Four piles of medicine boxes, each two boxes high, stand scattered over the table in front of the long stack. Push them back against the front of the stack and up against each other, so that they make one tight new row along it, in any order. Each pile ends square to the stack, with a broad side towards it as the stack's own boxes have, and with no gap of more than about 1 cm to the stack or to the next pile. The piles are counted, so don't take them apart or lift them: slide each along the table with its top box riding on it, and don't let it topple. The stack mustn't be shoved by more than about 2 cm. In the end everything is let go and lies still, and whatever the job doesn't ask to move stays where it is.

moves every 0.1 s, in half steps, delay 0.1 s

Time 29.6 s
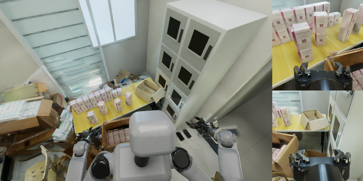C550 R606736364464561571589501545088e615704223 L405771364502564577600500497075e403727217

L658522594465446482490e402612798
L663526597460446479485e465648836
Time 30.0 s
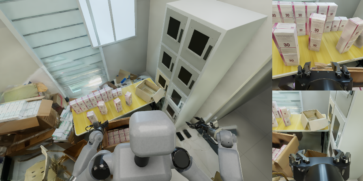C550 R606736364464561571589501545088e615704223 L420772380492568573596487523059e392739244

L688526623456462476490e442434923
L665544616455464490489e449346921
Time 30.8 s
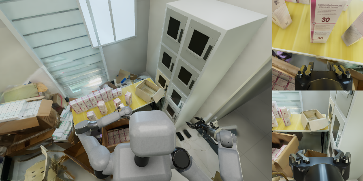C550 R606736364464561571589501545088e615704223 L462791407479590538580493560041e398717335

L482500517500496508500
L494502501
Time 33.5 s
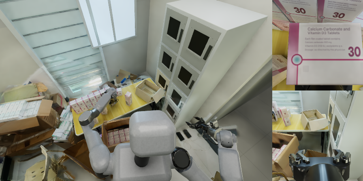C550 R606736364464561571589501545088e615704223 L428797440488598517580499559041e405707345

L467498530500526502500
L476498525500516502500
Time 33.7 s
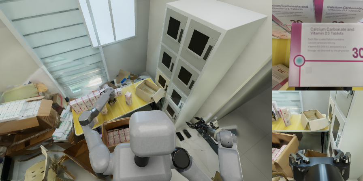C550 R606736364464561571589501545088e615704223 L425797443490598517586499551041e405706345

L482498518
L491498512
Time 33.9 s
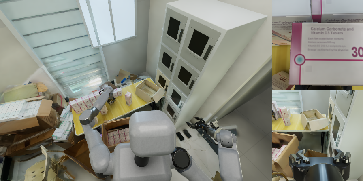C550 R606736364464561571589501545088e615704223 L423797445491598518588500547041e406705346

L492498508
L497500503
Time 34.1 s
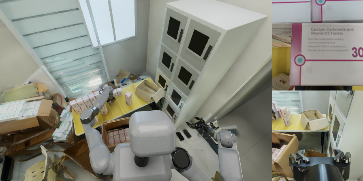C550 R606736364464561571589501545088e615704223 L422797446491598518588500547041e407704347

hold
hold
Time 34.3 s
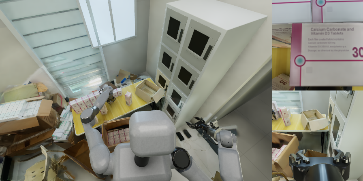C550 R606736364464561571589501545088e615704223 L422797446491598518588500547041e407703348

hold
L512494492
L524490483
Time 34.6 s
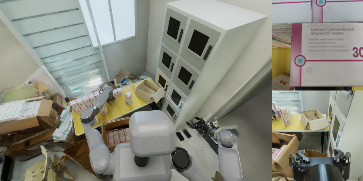C550 R606736364464561571589501545088e615704223 L422797446490598518588500547041e407703347

L557484457
L581478438502500498500
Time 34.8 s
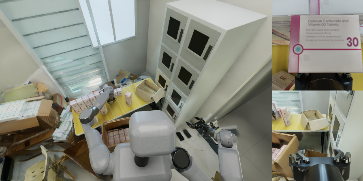C550 R606736364464561571589501545088e615704223 L424796444489598518588501548041e405703346

L609474424504500499500
L618472417504498501500
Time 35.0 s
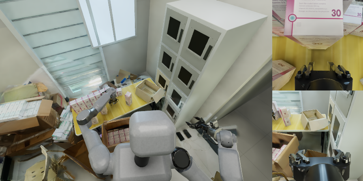C550 R606736364464561571589501545088e615704223 L432793437489598519587500550041e402703344

L627470424504494501500
L628470432504488501500
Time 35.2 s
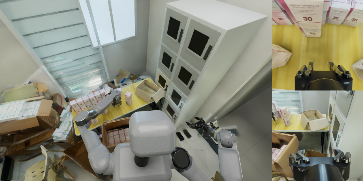C550 R606736364464561571589501545088e615704223 L443790429487597520585500553041e400703343

L635474454506480501500e554520532
L641476472506472501500e582518547
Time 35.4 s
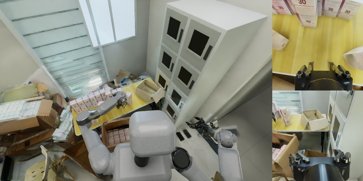C550 R606736364464561571589501545088e615704223 L455787424485597521581500559041e403704345

L635478517507462497500
L621478557510454494500
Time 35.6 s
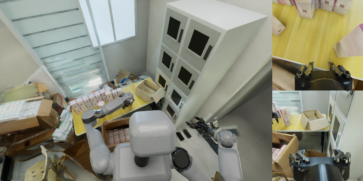C550 R606736364464561571589501545088e615704223 L469785422482596521573499568041e413705350

L578476585511454494500
L550478589511462496500
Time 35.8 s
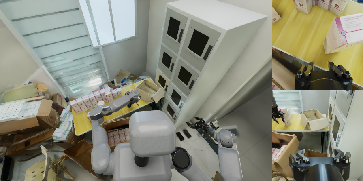C550 R606736364464561571589501545088e615704223 L481783429481596521561495579041e425705355

L521486570509472498500
L508490547504482499500
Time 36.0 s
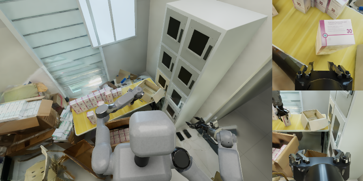C550 R606736364464561571589501545088e615704223 L485781437480595522551491586041e434704358

L497496522502492500500
L500496508
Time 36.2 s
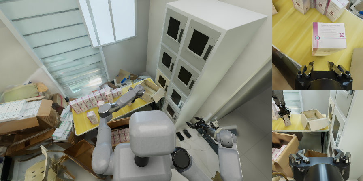C550 R606736364464561571589501545088e615704223 L485780440479595522547490588041e438703359

hold
hold
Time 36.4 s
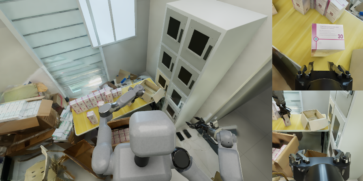C550 R606736364464561571589501545088e615704223 L485780441478595522546490588041e439703359

L500512502
L497524503
L491552502
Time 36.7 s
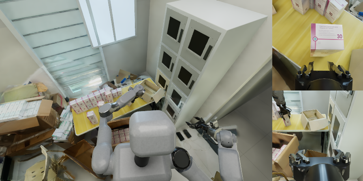C550 R606736364464561571589501545088e615704223 L485781442479595523546489588041e439703359

L487572503
L481572502
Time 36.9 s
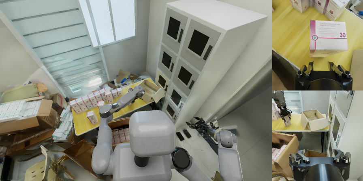C550 R606736364464561571589501545088e615704223 L485786442479595523546489588041e439706359

L479560504
L474534509498500498500
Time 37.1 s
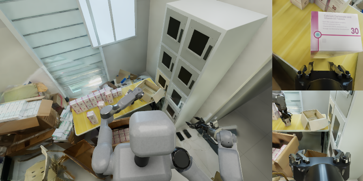C550 R606736364464561571589501545088e615704223 L483792443479595523546489588041e440708358

L471518510497500495500
L464504517496498491500
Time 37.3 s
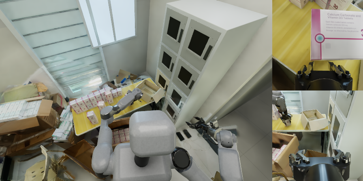C550 R606736364464561571589501545088e615704223 L481796444480595523547489588041e439710357

L459502518494500489500
L455500519494500490500
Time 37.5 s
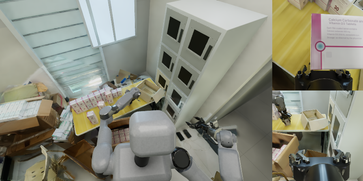C550 R606736364464561571589501545088e615704223 L478796445483596521547489588041e438710357

L456500521497498495500e495508497
L458500522e499510496
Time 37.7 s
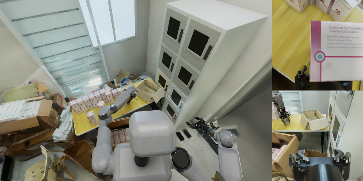C550 R606736364464561571589501545088e615704223 L473796447486597519547489588041e436710357

L462504516498500498500
L460504516498512498500
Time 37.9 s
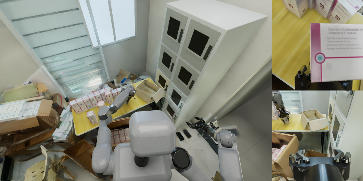C550 R606736364464561571589501545088e615704223 L470796449487597519547489588041e436711357

L453502516500520500500
L453500516500522500500
